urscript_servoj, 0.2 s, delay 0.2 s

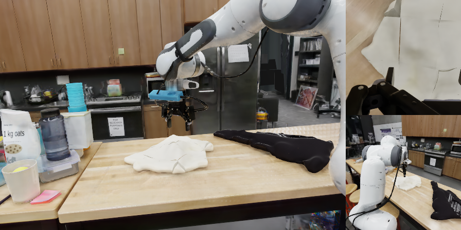R joints 9 17 10 -99 -4 118 73, 612 205 149, 0 0 -100, 79 61 0, 89. Camera -229 449 431, 94 -25 -24, -27 -96 -6
servoj([0.1608, 0.3013, 0.1807, -1.7285, -0.0641, 2.0578, 1.2747])
rq_move(0)

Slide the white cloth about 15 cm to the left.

halt
